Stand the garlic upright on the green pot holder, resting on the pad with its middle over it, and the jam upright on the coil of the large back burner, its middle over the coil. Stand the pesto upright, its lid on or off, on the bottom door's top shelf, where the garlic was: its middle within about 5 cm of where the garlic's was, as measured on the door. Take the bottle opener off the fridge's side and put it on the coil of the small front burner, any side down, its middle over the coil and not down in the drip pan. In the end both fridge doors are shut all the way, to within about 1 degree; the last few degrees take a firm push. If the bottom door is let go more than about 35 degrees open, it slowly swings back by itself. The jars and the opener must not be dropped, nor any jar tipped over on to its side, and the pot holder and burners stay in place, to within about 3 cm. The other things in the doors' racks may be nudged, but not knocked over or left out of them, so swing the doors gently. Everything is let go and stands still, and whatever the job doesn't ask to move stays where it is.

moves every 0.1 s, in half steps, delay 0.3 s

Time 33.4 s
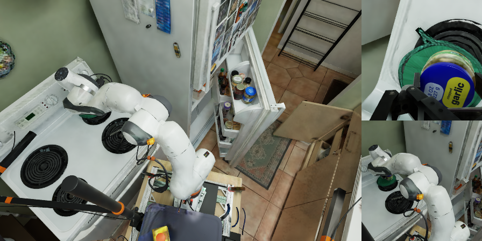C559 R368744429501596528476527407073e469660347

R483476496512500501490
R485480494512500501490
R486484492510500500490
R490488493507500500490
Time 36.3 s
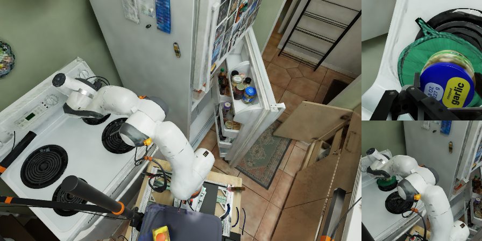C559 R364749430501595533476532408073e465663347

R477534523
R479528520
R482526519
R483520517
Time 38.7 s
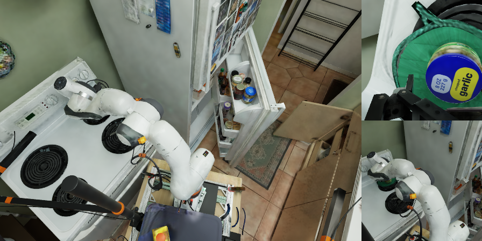C559 R359755434500594533473532409088e460670351

R550466439479524544500
R549472437481524545500
R549470434481526545500
R549466434482526546500
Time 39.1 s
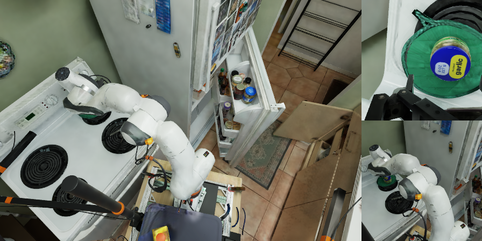C559 R363742431490595529459523412088e469660347

R540474443487518532500
R533484457492512521500
R523494467496506512500
R513500475496502509500
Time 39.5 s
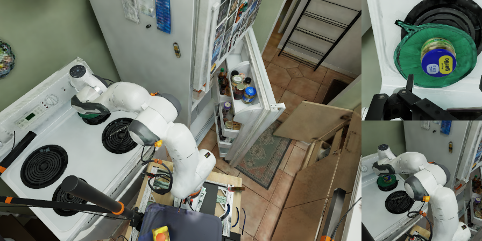C559 R367737426474594524445506417088e478652342

R508502481497500508500
R505500486497500508500
R507498490
R506496492
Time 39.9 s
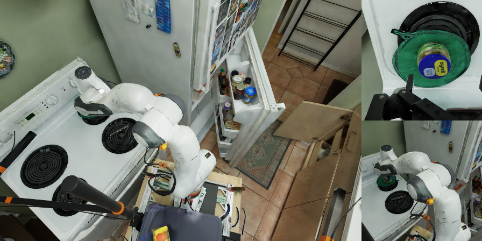C559 R370736423471593523442502419088e482649339

R503496495
hold
hold
hold
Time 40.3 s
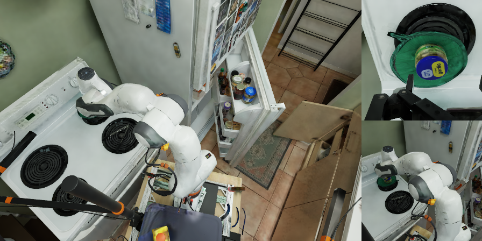C559 R370736421469592522441499419088e484648339

R498502503
R498502503
R498502503
R498502503
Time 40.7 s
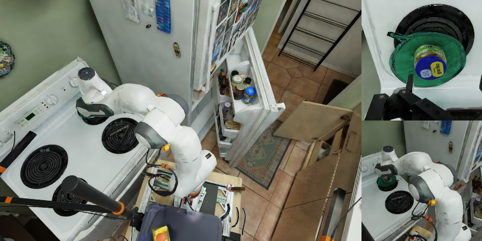C559 R371736421468592522442500419088e484647338

R498502503
R498502503
R498502503
R509498509501502498500e503498500
R546486525501506496500e519490494
R602466549500514493500e544478479
R674442568501522488500e573464458
R747422572500532483500e601450429
R704434543499524484500e584458432
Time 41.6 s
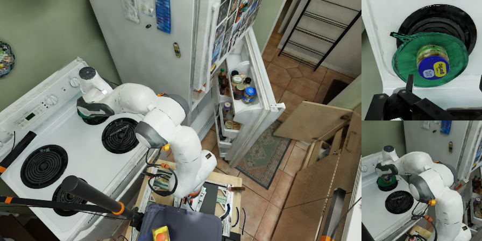C559 R373735423469592523441500419088e486647338

R743428523498530482500e592456406
R783430500498536479500e596462377
R728450488497530483500e575472396
R777444474497536481500e574478366
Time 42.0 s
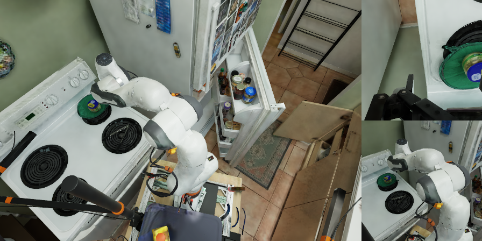C559 R401726437477594527431504428088e495642333

R810448441494544477500e563488337
R742462440494534481500e543496364
R770462410493542478500e530508338
R781472374490548479500e507524319
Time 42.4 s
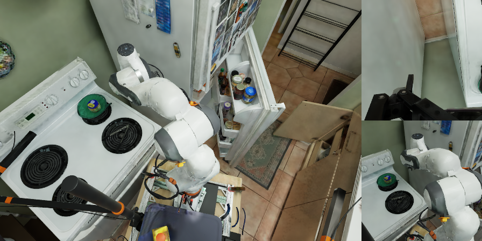C559 R438718440490595528420509441088e506638319

R715482391493538483500e499524355
R727486363493544483500e477540340
R720496334491548481500e452558335
R667500365493538485500e457550370
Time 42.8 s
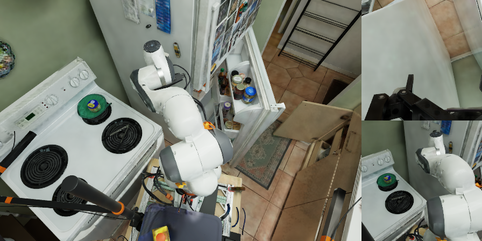C559 R478713430504597523410514459088e510639300

R664504349493542485500e438564369
R649512336490544486500e422576377
R645520323489548485500e406584386
R626522330490544486500e402588400
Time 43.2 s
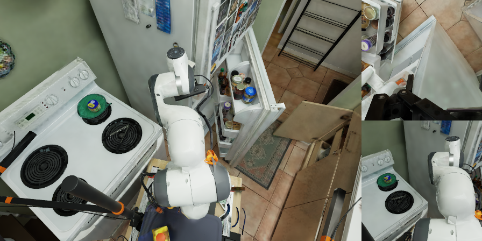C559 R509712412514598516404518478088e506644281

R595518357494538488500e412582419
R560512396495526489500e434564441
R533504435499516492500e459542464
R517498465499508492500
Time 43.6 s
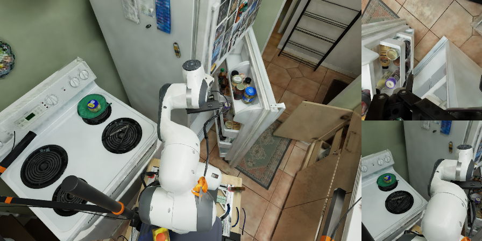C559 R529716390520598506402521498088e496653268

R509494480499504494500
R508492486498504496500
R508492489498504496500
R508492489498504496500
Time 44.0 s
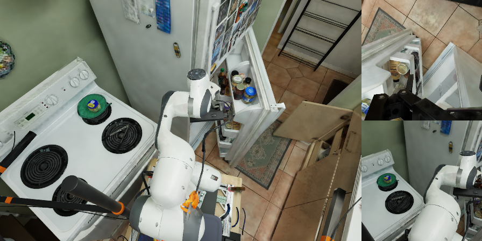C559 R534718381523597503403523505088e489659262

R507492490
R507492493
R506492495
R504494498
